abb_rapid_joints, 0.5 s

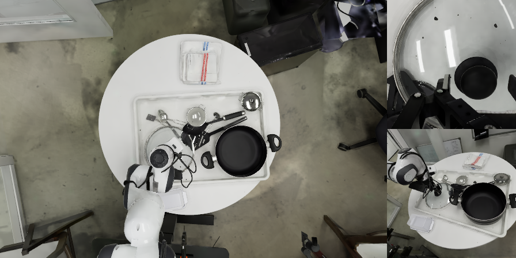R joints 3 52 -2 -111 3 165 -2, 587 -2 74, 2 -2 -100, -2 100 -2, 72. Camera 650 -115 1526, 4 0 -100, 8 -100 0
MoveAbsJ [2.6,52.1,-2.2,-111.0,3.2,164.8,-2.0], vmax, fine, tool0;
g_MoveTo 72.0;

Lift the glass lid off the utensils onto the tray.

MoveAbsJ [3.9,54.1,-3.1,-109.2,3.7,165.2,-0.3], vmax, fine, tool0;
g_MoveTo 71.6;
